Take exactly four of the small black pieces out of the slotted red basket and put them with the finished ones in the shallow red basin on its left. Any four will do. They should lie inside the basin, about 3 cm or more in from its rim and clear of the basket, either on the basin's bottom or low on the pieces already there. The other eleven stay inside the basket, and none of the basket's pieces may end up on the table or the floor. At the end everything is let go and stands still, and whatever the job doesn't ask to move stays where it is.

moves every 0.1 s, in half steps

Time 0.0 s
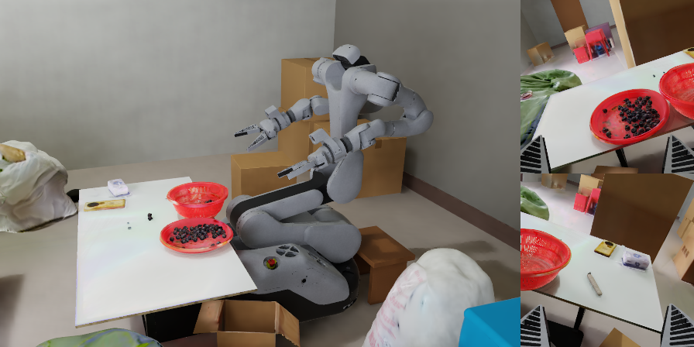C520 R480660771414537466454470584119e638621804 L522657651411533469479529593119e669622722

R499502496500498500491 L494502502497504500492
R498506494498498501491 L487502506496506501492
R494514487496496501487 L470504515490514501487e514524433
R490516479494494500492e483528520 L459508522486522499492e514534409
R487522469493490501488e474540525 L442512534479532500488
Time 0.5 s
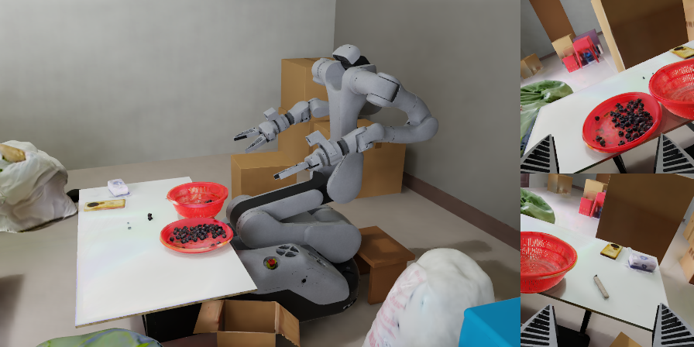C520 R479663768415536462451473583099e635624806 L515659654408532477490537592100e670628710

R483532465491486502492 L430512539476538502492
R479534457488484502488 L420512542473544502487
R478532453487484503492 L414510542470546499491
R477532451487484503488 L414506542469548500488
R478534453487484503492 L415506539466548500492
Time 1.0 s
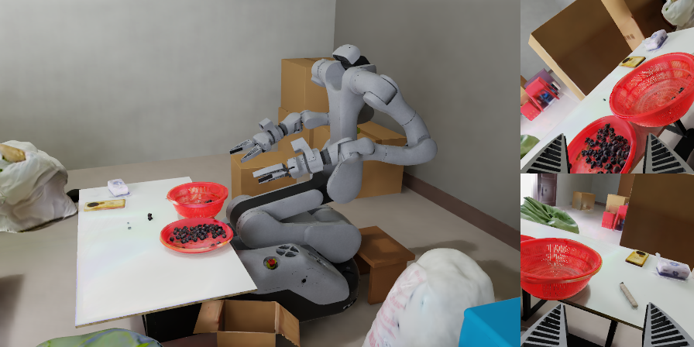C520 R475673757421531447441481578078e626636809 L496664664405531507525558578077e659641682

R475534453488484502488 L418506539467548499488
R477534454488484502492 L421504536467548499492
R477532454487484503488 L425502535467548499488
R475534455487484503492 L426504537468548496491
R475534455488484502488 L428502533466548495488
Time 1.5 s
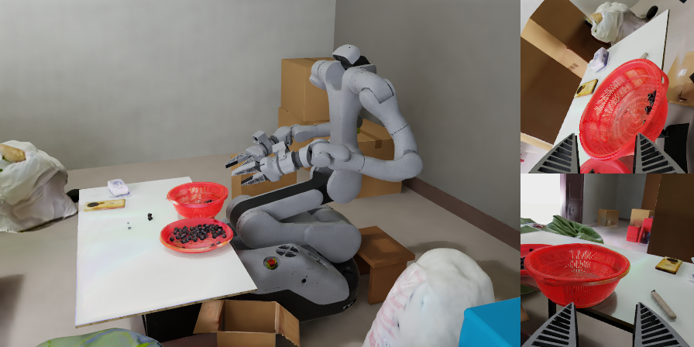C520 R470683745429524433430489571057e613647809 L477668675417541537554573542055e634644653

R475532455488482502491 L428500527465546496492
R475532453487482500488 L430496523465544496488
R474532454488484502492 L432494519465544496491
R476532450488484502494 L434488515465544499488
R477530449487482500500 L434484515465544499492
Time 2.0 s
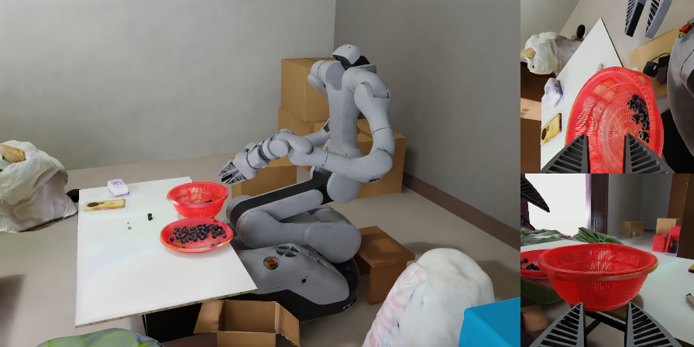C520 R465693734440517422420496560041e597656808 L463672685440560553567574494034e600634634

R474528448487484500500 L438484514465542496488e355410456
R470524449488486502500 L439482512465542496491e355400469
R471518451494492502500 L443484498462538496500
R471512454 L448484507462538496500
R476510460 L457494518461538494500e370410527
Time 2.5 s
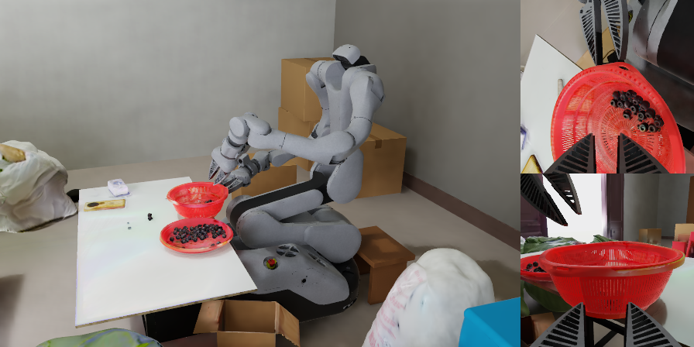C520 R459700722447512416416499554041e583661803 L453676691466581548563557447022e565614632

R478506469 L463500518459536493500e377400537
R485502479 L465498506457530492500
R491500484 L471504509454528492500
R497500490 L475504508452524493500e409388572
R499500496 L475500505452520493500e418392586
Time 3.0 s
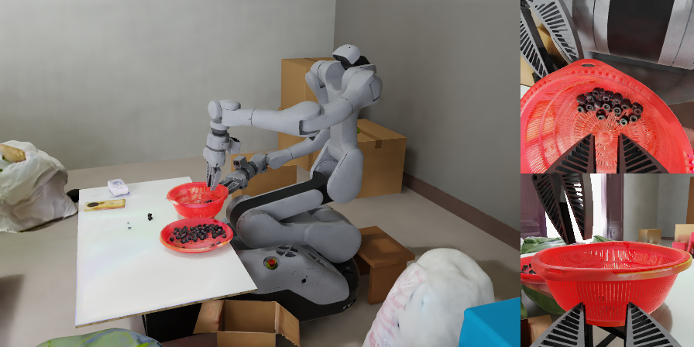C520 R456700719447512416416499554041e580661800 L450684693486598516549521416022e540591645

L474490506461514497500
L479488513466512500500
L489496509476508500500
L491492508487504500500
L495496504
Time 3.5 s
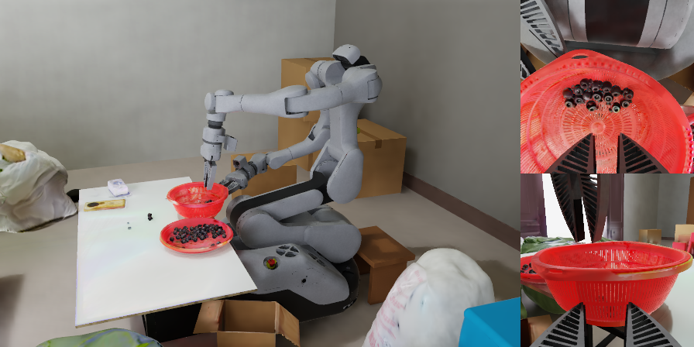C520 R456700718447512416416499554041e580661800 L447683694488599495543501410022e531579660

Le497484508
Le498486504
L496494501
hold
hold
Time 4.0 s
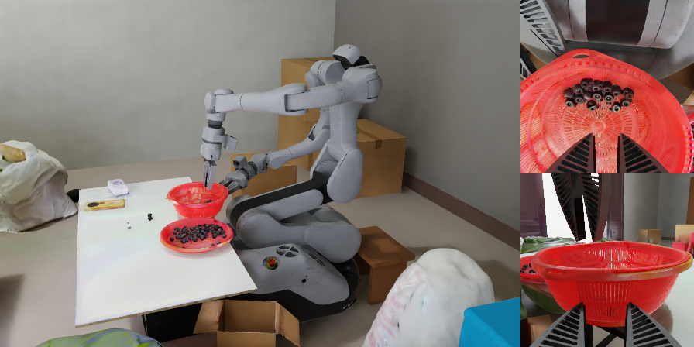C520 R456700718447512416416499554041e580661800 L447683694488599495543501410022e531578661

hold
hold
hold
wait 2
R496502498
R490504498
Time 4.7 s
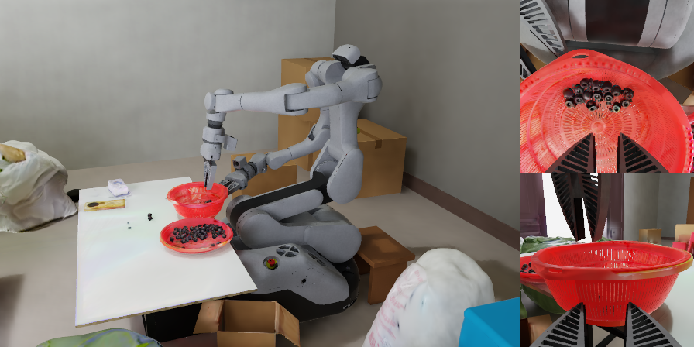C520 R456701718447512416416499554041e579662800 L447683694488599495543501410022e530577661

R485506497
R483506496
R489502496
R493500498
hold
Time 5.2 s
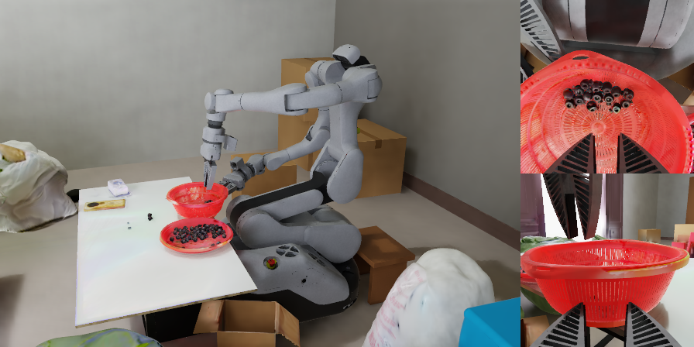C520 R453702717446512416416499554041e577662799 L447683694488599495543501410022e530577661

hold
hold
hold
hold
L497510503498496501500
L493520504498494501500
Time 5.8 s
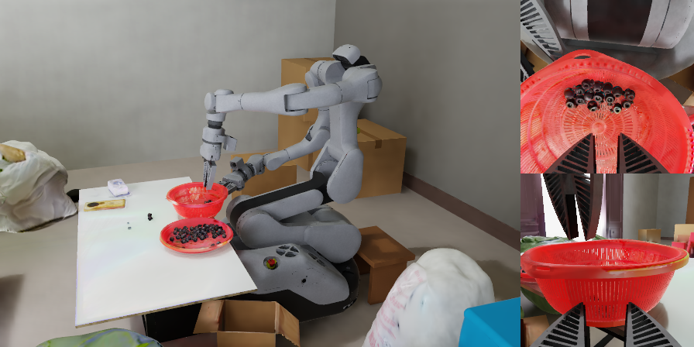C520 R453702718446512416416499554041e576662799 L447684695488599495545501410022e530578662

L487540509497490503500
L482556510495484504500e484508546
L483566514495482504500e483508554
L474550512495482507500
L481554511497488503500
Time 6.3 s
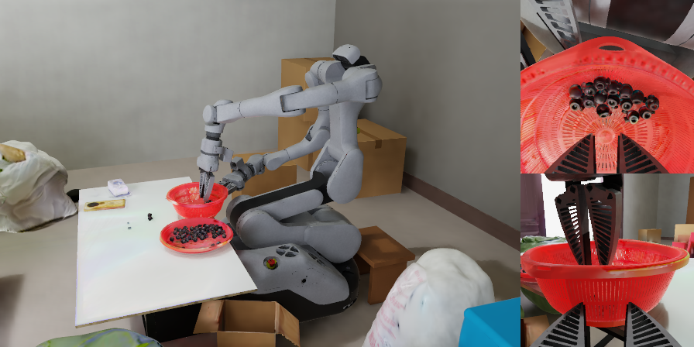C520 R453702717447512416416499554041e576662799 L442698697486598490556500417022e527581671

L490564506498492501500
L497550503
L500534500
L499518498e497498524
L503510500e496492520
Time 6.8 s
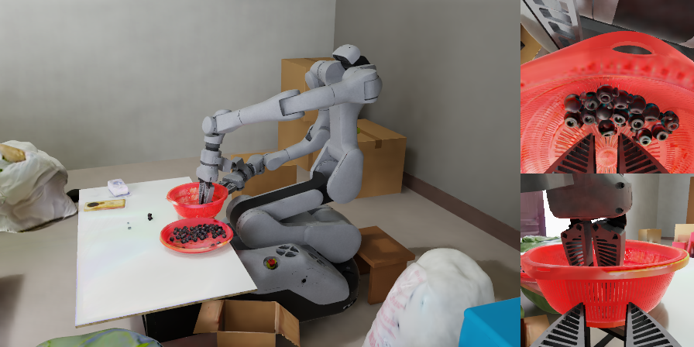C520 R453702717447512416416499554041e576662799 L442708697486598489559499419022e526586678

L502496506
L512500511
L516500510
L518500506
L514500504
